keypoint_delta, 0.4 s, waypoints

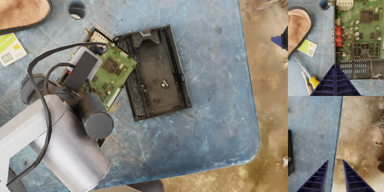R 521 727 226, -8 95 30, 96 0 27, 35. L 45 779 98, 3 92 39, 84 18 -51, 3. Camera 867, 28 95 11, 96 -28 0

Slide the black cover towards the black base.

R500500500496500499505500501 L494512472493500502496505488
